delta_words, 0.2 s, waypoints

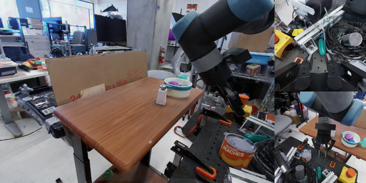R 307 186 363, 64 76 -16, -22 -2 -97, 28. Camera 251, 2 38 92, 100 -6 0

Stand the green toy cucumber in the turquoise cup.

R right 5 down 28 near 11 tipnear 1 cw 1 tipright 4 open 1
